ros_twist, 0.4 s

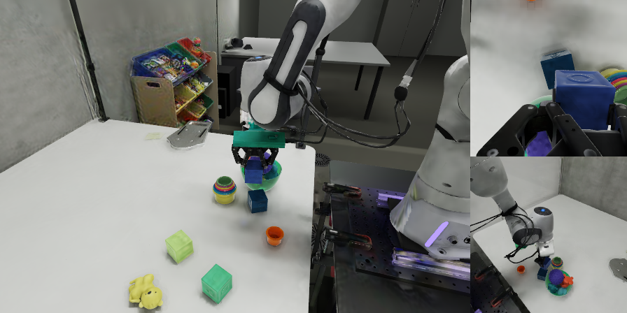R 442 -119 147, 0 -1 -100, 98 18 -1, 48. Camera 326 550 640, 21 -81 -54, -97 -26 0

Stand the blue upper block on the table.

twist: {linear: {x: 0.087, y: -0.069, z: 0.048}, angular: {x: -0.01, y: 0.00, z: 0.20}}
gripper: {position: 0.008}
